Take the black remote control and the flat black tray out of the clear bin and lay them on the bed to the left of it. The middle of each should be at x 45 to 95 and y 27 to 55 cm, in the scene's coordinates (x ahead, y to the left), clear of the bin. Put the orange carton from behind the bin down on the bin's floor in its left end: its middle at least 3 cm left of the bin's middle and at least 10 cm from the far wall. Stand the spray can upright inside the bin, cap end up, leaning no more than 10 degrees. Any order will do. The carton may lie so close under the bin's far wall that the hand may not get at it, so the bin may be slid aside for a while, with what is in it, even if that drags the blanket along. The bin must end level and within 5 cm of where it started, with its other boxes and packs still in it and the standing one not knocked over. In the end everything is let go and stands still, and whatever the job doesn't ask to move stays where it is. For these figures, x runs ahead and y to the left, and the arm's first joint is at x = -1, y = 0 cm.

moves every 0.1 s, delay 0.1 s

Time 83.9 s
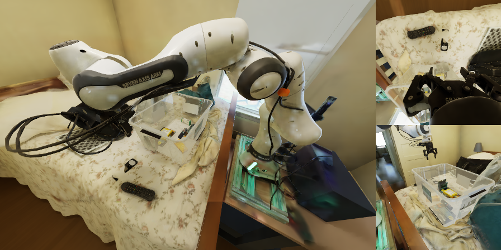C538 R430598352504598517412496546086e547519347

R557495565504494491500
R559501567503494491500
R560507566503494491500
R558510564503493492500
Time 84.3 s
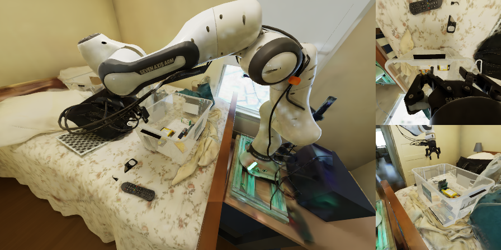C538 R445593372514596523410502544081e555510351

R555519562503493493500
R550527561502493494500
R545539558502493494500
R540547557502493495500
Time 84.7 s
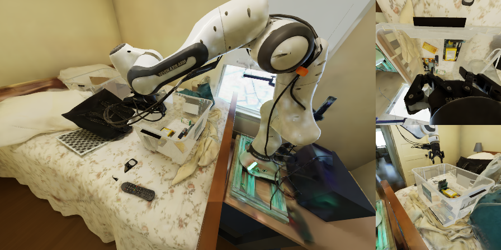C538 R466598395526592529410512541081e562503356

R534556553503493495500
R530562550503493495500
R525566547503493495500
R521570547503493495500
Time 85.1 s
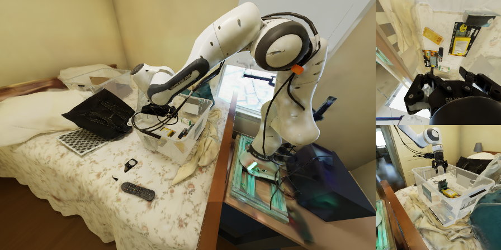C538 R480613411533589533410519539081e563503359

R518573549504493494495
R517574551504493494495
R514569549504493495500
R511563546503493495500
